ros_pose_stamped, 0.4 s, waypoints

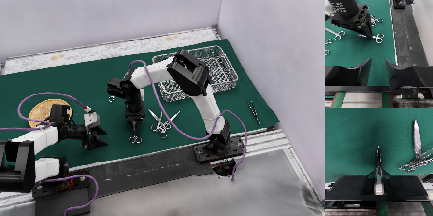R 176 -2 15, -1 -1 -100, -22 -98 1, 10. L 130 125 55, 1 -92 -39, -100 -1 -1, 46. Camera -510 49 1008, 60 -14 -78, -23 -97 0
right_pose: {position: {x: 0.1762, y: -0.0022, z: 0.0150}, orientation: {x: 0.994, y: -0.111, z: -0.004, w: 0.003}}
right_gripper: {position: 0.0097}
left_pose: {position: {x: 0.1299, y: 0.1246, z: 0.0553}, orientation: {x: 0.589, y: -0.591, z: 0.395, w: 0.384}}
left_gripper: {position: 0.0460}

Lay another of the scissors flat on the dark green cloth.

right_pose: {position: {x: 0.1753, y: -0.0016, z: 0.0144}, orientation: {x: 0.994, y: -0.110, z: -0.003, w: 0.004}}
right_gripper: {position: 0.0216}
left_pose: {position: {x: 0.1227, y: 0.1198, z: 0.0589}, orientation: {x: 0.578, y: -0.592, z: 0.391, w: 0.404}}
left_gripper: {position: 0.0462}
